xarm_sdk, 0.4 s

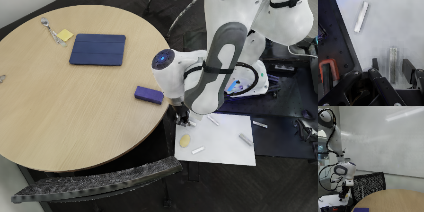R 169 192 70, -33 6 -94, 39 92 -8, 43. Camera 268 542 848, 3 -45 -89, -100 -7 0
arm.set_servo_cartesian([169.0, 192.5, 70.2, -175.2, -19.2, 155.7])
arm.set_gripper_position(411)

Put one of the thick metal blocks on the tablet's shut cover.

arm.set_servo_cartesian([173.1, 198.7, 57.0, -175.8, -18.2, 156.3])
arm.set_gripper_position(195)
